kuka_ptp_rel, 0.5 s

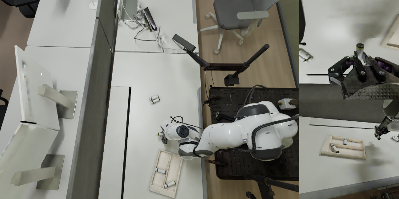R joints 19 31 -10 -134 29 179 -12, 559 25 85, 25 -4 -97, 9 100 -2, 23. Camera 649 151 1325, 0 -30 -95, -100 -1 0

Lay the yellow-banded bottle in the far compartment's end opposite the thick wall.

PTP_REL {A1 25.27, A2 4.75, A3 -11.21, A4 2.89, A5 3.12, A6 -4.10, A7 19.82}
GRIP(0.0)
